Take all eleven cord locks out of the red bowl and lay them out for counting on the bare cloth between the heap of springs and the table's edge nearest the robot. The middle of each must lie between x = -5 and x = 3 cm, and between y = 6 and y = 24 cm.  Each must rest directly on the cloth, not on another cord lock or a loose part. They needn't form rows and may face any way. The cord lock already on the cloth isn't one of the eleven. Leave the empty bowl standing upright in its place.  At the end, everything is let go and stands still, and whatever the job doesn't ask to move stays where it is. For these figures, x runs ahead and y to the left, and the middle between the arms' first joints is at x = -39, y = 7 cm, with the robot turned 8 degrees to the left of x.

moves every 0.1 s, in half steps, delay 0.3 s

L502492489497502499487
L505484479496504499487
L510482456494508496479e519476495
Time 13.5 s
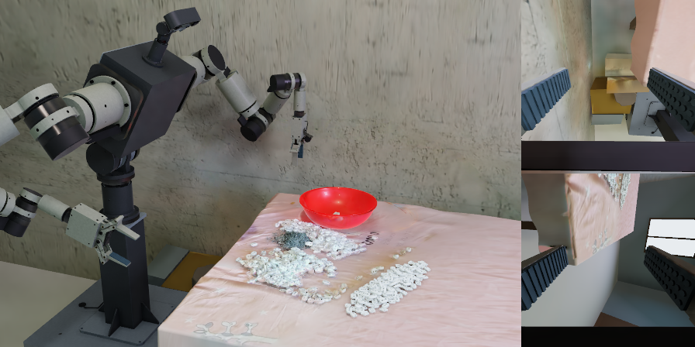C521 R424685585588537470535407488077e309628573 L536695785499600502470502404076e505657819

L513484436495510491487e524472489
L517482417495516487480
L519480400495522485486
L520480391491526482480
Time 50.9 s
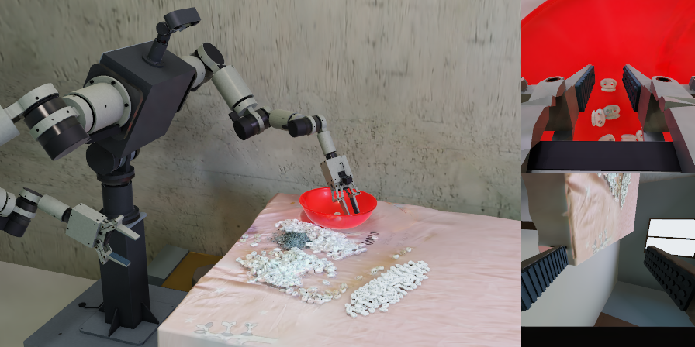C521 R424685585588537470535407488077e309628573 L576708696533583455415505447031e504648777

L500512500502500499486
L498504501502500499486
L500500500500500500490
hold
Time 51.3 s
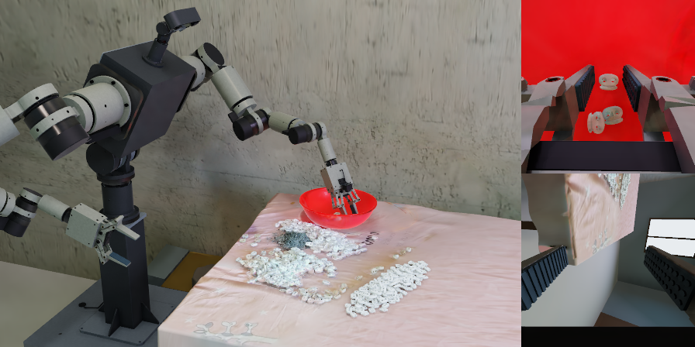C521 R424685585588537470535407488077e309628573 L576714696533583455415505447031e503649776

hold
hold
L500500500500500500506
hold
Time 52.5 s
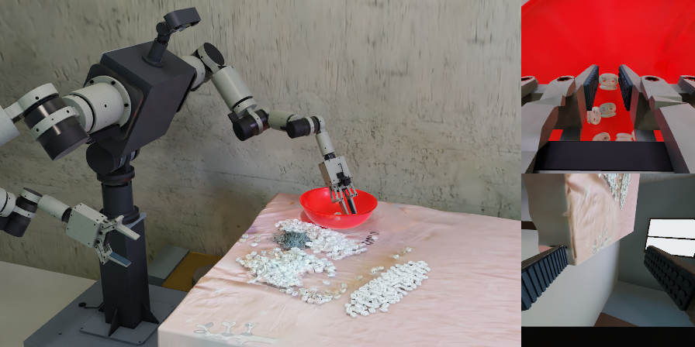C521 R424685585588537470535407488077e309628573 L575708696532583455415505448021e503649777

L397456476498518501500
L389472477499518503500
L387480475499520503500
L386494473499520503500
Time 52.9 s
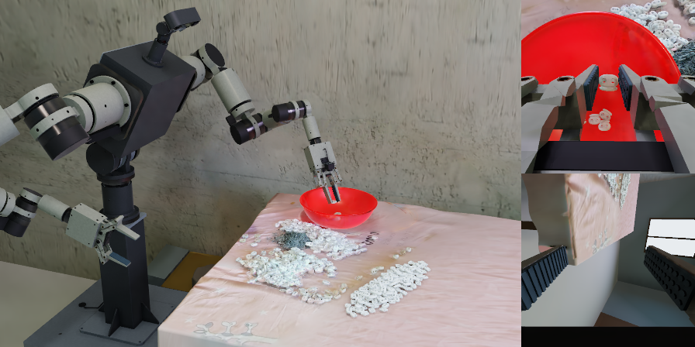C521 R424685585588537470535407488077e309628573 L557694693527583452410504457021e500654778

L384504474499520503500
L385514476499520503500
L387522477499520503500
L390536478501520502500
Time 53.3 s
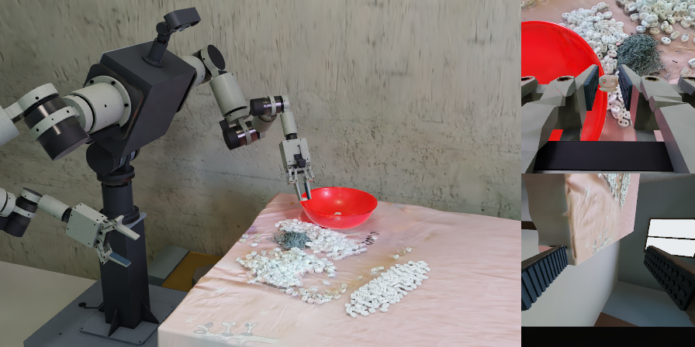C521 R424685585588537470535407488077e309628573 L533691687518583448404503471021e494660776

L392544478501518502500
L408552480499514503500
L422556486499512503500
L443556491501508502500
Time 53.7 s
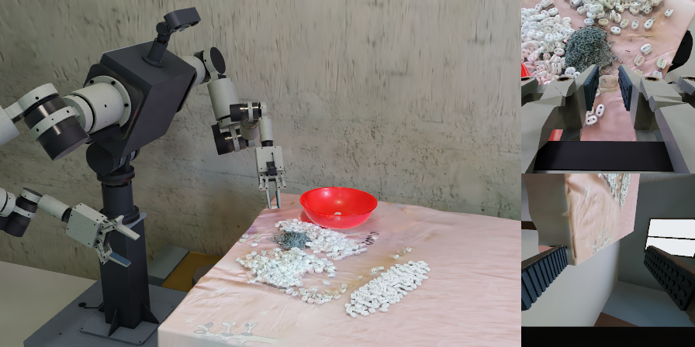C521 R424685585588537470535407488077e309628573 L509697682509584446401502486021e486667776

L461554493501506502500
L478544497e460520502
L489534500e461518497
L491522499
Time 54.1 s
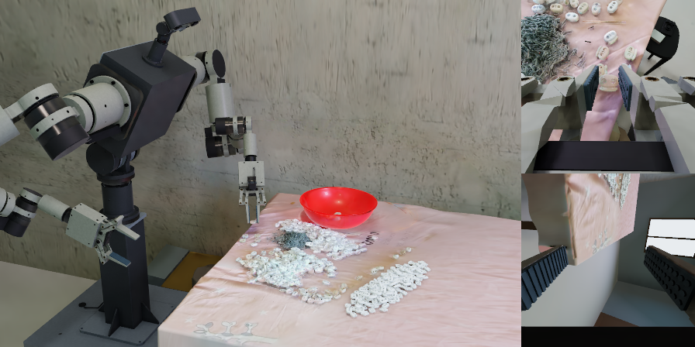C521 R424685585588537470535407488077e309628573 L494708679504583445400501494021e478673777

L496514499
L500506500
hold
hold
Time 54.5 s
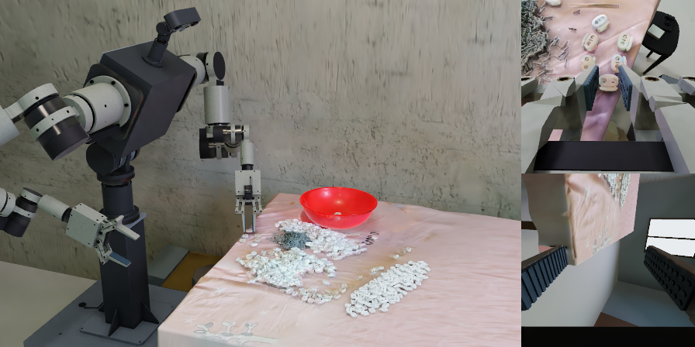C521 R424685585588537470535407488077e309628573 L492714679503583445400500495021e472676778

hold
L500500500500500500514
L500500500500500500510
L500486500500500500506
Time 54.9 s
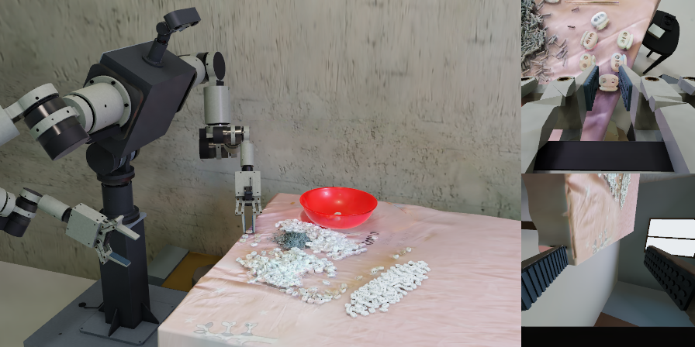C521 R424685585588537470535407488077e309628573 L492715679503583445400500495021e472676778

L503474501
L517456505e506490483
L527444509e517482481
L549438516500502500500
